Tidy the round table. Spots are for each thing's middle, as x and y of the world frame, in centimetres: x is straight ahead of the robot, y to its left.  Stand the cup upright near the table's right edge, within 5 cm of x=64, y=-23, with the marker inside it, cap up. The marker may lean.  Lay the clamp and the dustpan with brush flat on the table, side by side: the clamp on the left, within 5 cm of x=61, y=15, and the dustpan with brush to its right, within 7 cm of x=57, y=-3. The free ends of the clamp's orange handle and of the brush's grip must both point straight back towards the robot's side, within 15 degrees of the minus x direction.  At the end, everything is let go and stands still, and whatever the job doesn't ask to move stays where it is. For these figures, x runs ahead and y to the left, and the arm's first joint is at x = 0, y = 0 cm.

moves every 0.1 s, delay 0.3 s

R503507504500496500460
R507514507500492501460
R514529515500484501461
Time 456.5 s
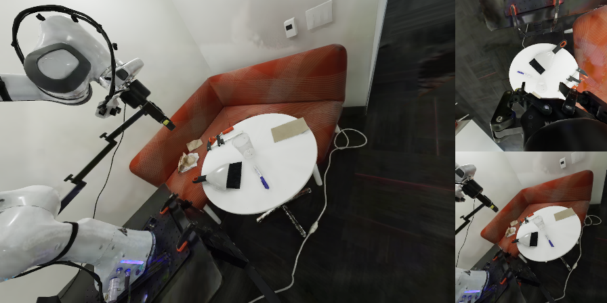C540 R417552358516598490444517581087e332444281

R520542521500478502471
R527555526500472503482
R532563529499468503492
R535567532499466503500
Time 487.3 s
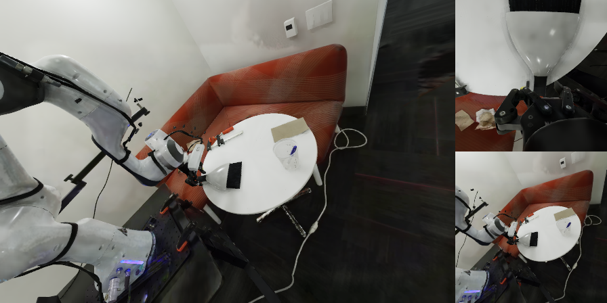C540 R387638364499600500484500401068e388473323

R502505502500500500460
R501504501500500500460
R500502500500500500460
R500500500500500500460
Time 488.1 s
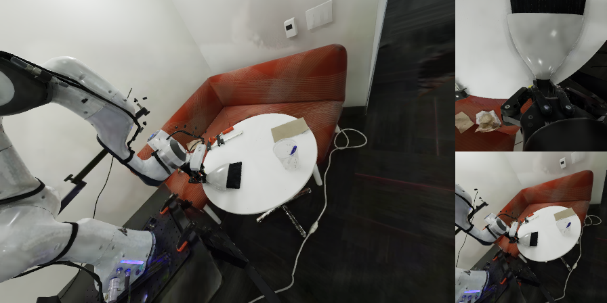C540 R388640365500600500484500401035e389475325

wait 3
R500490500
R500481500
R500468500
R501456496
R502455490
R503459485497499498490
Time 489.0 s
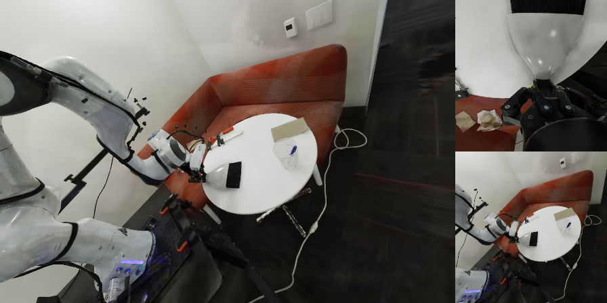C540 R388639366499600501483501401035e389474324

R502470482496498497490
R501480482496498498490
R500487484496498498490
R500491486497499499490
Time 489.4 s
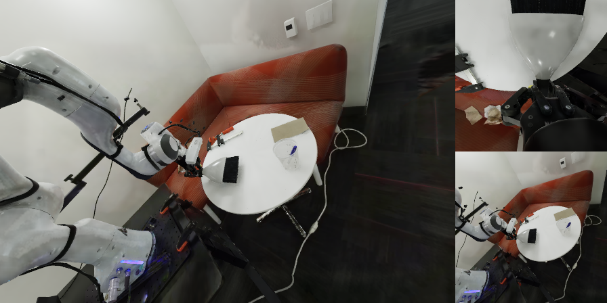C540 R388630369498600503482503402035e387468317

R500492487497499499490
R501492488497499499490
R501493490498499498490
R502494493
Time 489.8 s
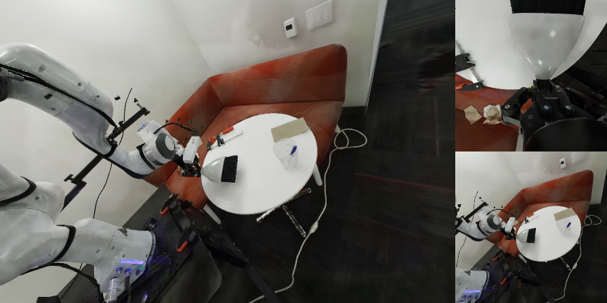C540 R388628367499600502483502401035e385465315

R501496497
R501498499
hold
R500502502
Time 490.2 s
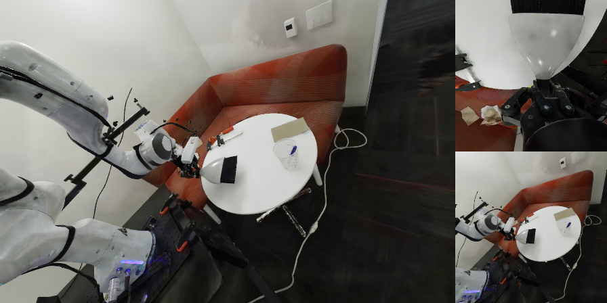C540 R388626365500600500484500401035e384463313

R499502502
R499502502
R499502502
R499502502
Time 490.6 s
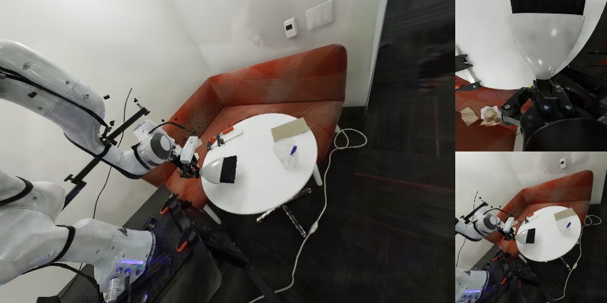C540 R388626364500600500484500401035e383462313

R499502502
R500502502
R500502501
R501502501
R501502501
R510503501500496501490
R518503500500491501490
R536504500500481501490
R549504499500474501490
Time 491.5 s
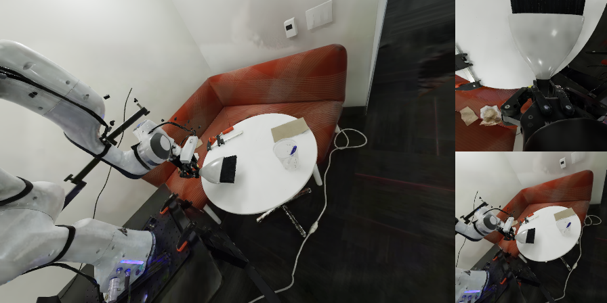C540 R388626364500600500484500401035e383463313

R560505499500468502490
R565506500500464502490
R563506502501464503490
R560507504501465504490
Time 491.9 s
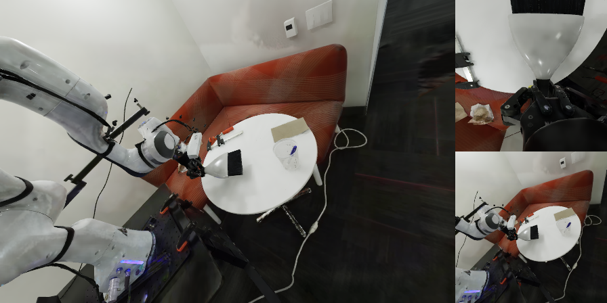C540 R398626363502600499503499400035e387464310

R553507506501468504490
R548508507501470504490
R541511507501473504490
R535514507502476504490
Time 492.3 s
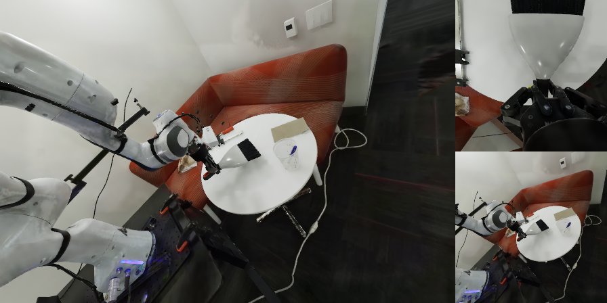C540 R418626361503600498538497408035e395468302

R527520507502481504490
R522525507502485504490
R514527507502490503490
R509529506502494503490
